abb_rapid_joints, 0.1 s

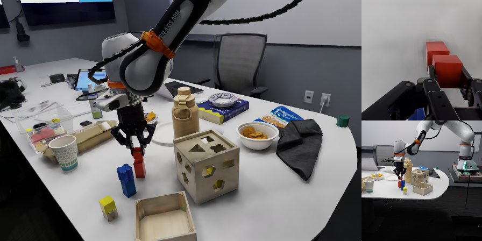R joints 3 53 22 -90 -27 139 -98, 641 251 98, 1 -1 -100, -72 -70 0, 29. Camera 78 555 481, 68 -60 -42, -69 -72 -8
MoveAbsJ [2.9,52.9,21.5,-90.4,-26.8,138.8,-98.3], vmax, fine, tool0;
g_MoveTo 28.8;

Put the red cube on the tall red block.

MoveAbsJ [3.2,55.1,21.8,-87.6,-26.2,137.5,-100.1], vmax, fine, tool0;
g_MoveTo 0.3;
